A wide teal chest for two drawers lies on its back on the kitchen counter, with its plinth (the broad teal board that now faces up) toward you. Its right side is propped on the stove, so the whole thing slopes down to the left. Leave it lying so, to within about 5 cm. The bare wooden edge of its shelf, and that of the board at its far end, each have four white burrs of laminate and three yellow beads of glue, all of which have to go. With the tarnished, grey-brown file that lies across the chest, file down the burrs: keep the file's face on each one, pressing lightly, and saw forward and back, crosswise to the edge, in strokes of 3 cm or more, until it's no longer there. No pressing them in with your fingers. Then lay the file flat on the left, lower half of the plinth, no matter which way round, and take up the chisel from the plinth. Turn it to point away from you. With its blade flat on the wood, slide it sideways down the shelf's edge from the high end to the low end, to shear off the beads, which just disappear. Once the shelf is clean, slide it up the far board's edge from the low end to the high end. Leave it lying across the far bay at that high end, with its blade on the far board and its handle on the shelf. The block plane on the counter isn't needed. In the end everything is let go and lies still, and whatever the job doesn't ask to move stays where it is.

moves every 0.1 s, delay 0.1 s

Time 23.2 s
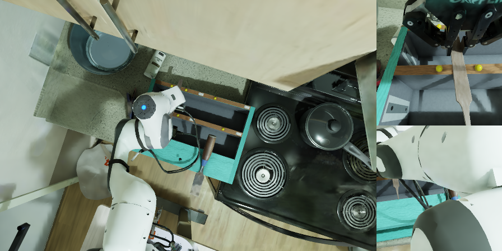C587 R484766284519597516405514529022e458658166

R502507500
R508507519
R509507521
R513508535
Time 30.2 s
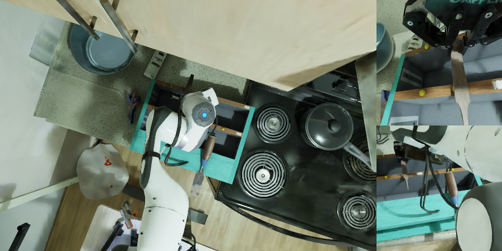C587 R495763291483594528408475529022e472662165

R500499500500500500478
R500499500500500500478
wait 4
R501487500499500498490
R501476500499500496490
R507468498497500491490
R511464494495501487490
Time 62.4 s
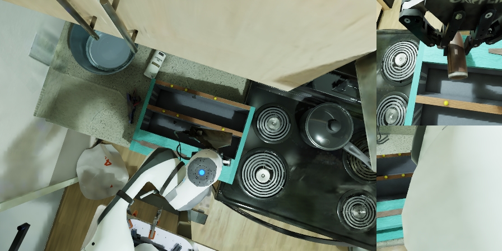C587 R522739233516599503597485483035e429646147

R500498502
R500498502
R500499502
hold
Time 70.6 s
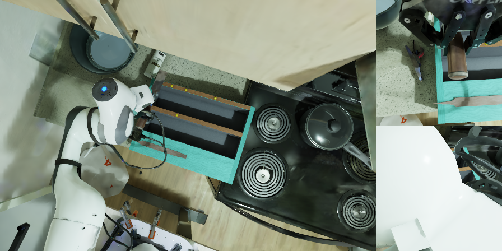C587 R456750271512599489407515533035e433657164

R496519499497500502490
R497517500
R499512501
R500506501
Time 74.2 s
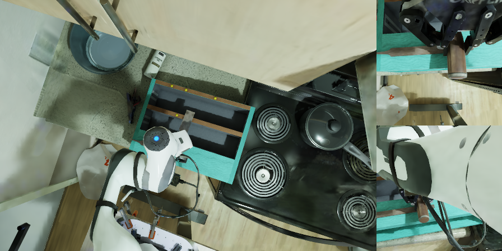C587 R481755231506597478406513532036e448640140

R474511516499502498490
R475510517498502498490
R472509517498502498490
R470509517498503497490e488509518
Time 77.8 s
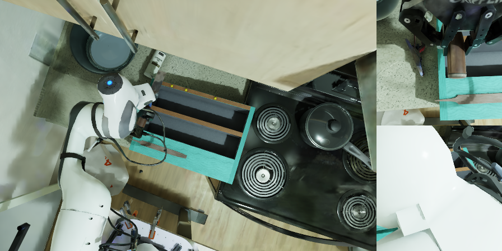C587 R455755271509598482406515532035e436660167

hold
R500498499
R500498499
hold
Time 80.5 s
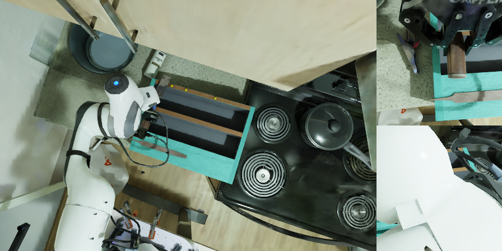C587 R459761267509597477407516534035e438661169

R534503502
R535501501
R536500499
R536499498500498501490
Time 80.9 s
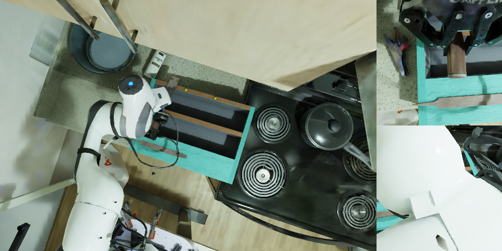C587 R469760266508597477407516534036e441661169

R535498496
R535497495
R535496494500498501490
R535496493
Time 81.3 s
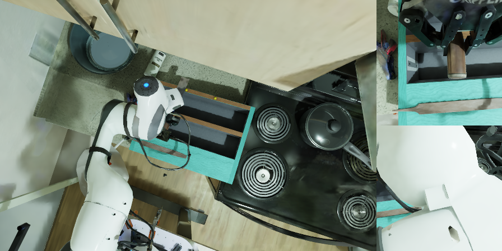C587 R479759265507597477407515534035e444661170

R536495492499498501490
R536495492
R535494492
R535494492499498501490
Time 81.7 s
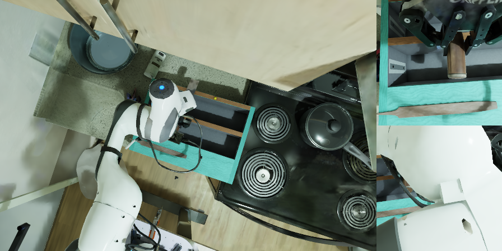C587 R490758262507597476407515535035e447660169

R535494493
R535494493498498501490
R536494494498498501490
R536493495498497500490
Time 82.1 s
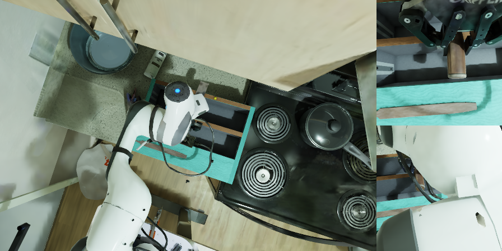C587 R499757259505597475407514535035e451660169

R538494497499497500490
R538494498499497500490
R539495498499497500490
R541495498498497500490
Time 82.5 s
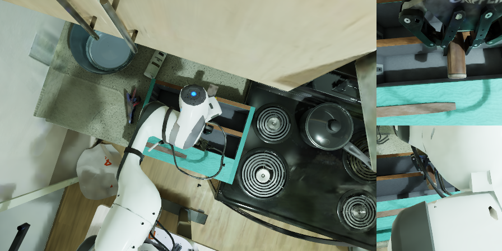C587 R509754256504597475407513535035e454660169

R544496498498497499490
R546497499498497499490
R547498500498497499490e521517511
R547498500498497499490e522518512
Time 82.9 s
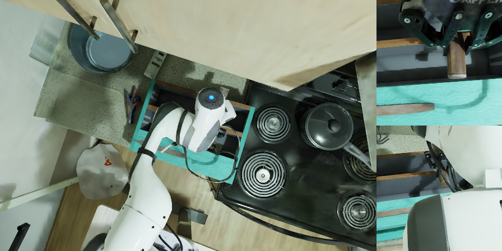C587 R521752252503596474407513536035e459661169

R547498500498497499490
R546498501499497499490
R544498501499496499490
R539499502499496499490
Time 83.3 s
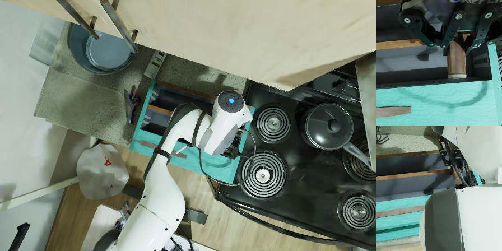C587 R533750249504596474408513536035e464663170

R536500503499496499490
R528504505500496499490
R522508506502496498490
R514509508501496498526
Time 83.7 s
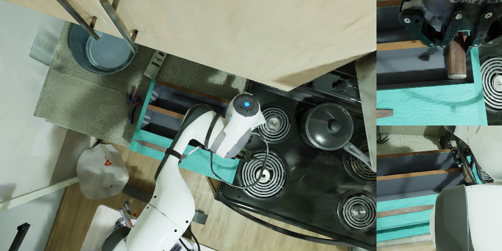C587 R541749247504596474408513536035e468665170

R510508510502496498526
R508507511501496498526
R508508510501496498517
R507508509501496499508
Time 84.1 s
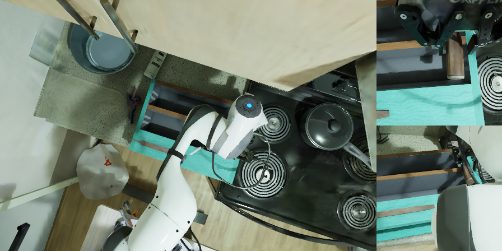C587 R542749247504597474408513536061e468665170

R507508509501496499500
R506508508501497499500
R505508507
R504506505
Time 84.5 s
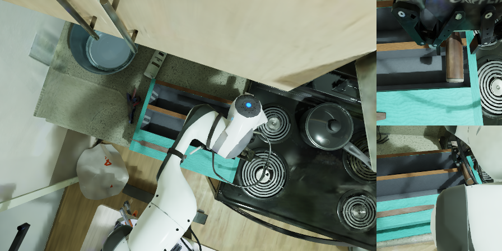C587 R543750249506597475407514533061e468666171

R503503503
hold
R500498501
R496487495504500500500
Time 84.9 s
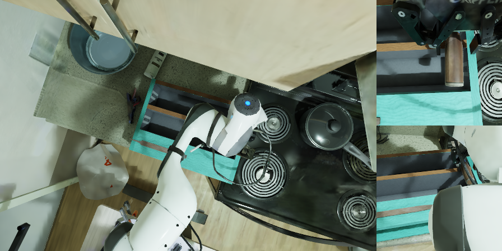C587 R544751250507597475407515532061e468667171

R492476490506500498500
R485467480509499497500
R475460469511498498500
R467463457511498498500
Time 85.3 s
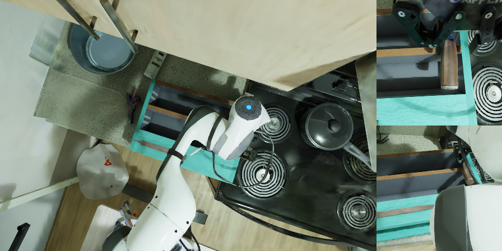C587 R546744250511598482407517533061e466661166

R462470450510498499500
R461479450509499500500
R464491459506500501500
R467496464505500501500
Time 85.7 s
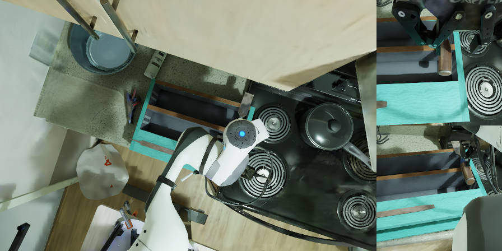C587 R541734240514599492407516532061e461648153

R471498469505500500500
R474499472504500499500
R476498474504500499500
R477498477503500500500
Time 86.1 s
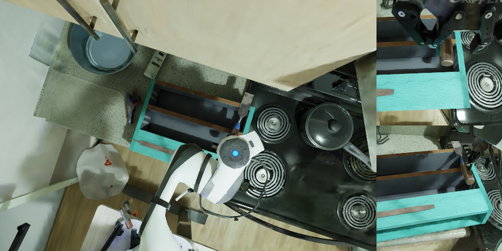C587 R538733235514599495406515532061e460642143

R479498480503500500500
R480499481
R481499482503501499500
R481499483
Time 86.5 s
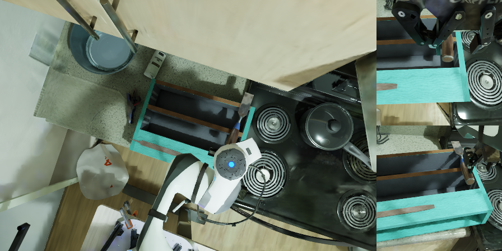C587 R536731232515599498406515532061e459640137

R482500485
R484501487
R485503489
R487504491
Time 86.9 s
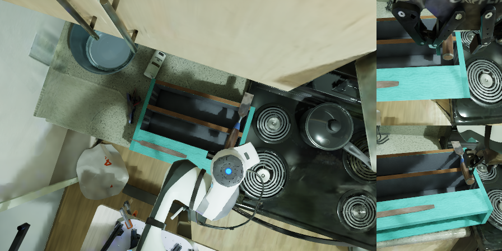C587 R534730230515599499406514532061e459639133

R487504492
R488504492
R488503493
R491502494
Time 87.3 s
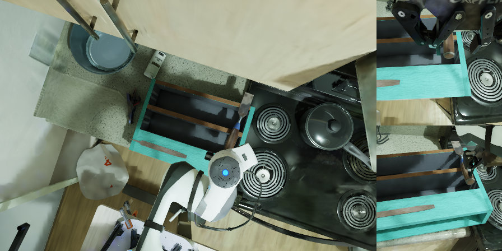C587 R532731229515599499407515533061e459638131

R495501496
R499501497
hold
R502501501
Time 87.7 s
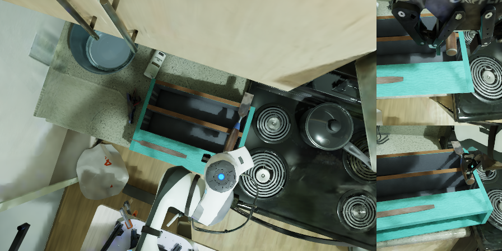C587 R531731227515599500407514533061e459638129

R502500502
R502500502
R502500502
R502500502
R502500502
R502500502
R502500502
R502500502
R502500502
R502500502
R502500501
hold
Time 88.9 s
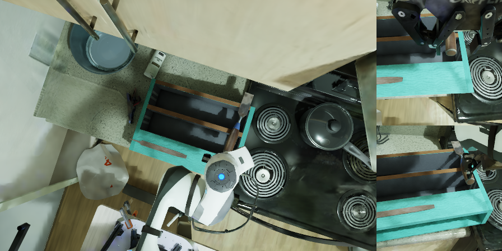C587 R531731228515599499407515533061e459638129

hold
hold
hold
hold
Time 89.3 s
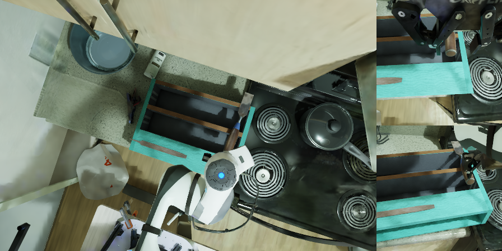C587 R531731228516599499407515533061e459638130

hold
hold
hold
hold
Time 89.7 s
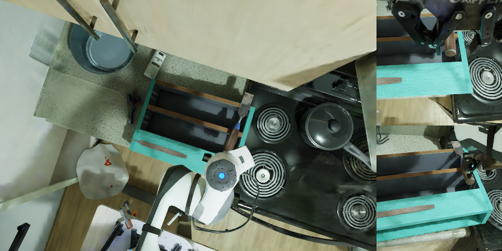C587 R531731228516599499407515533061e459638130

hold
hold
hold
hold
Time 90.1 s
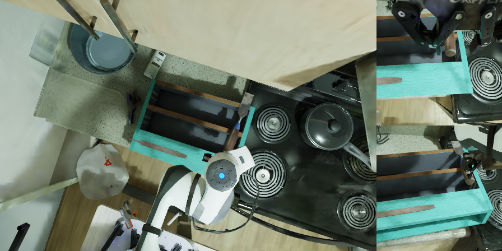C587 R532731228516599499407515533061e459638130

hold
hold
hold
hold
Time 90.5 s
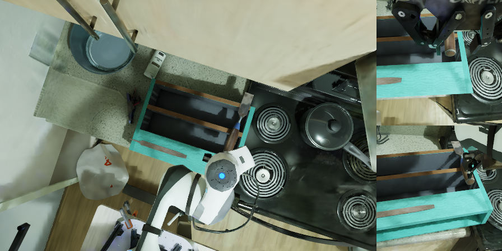C587 R532731228516599499407515533061e459638130

done
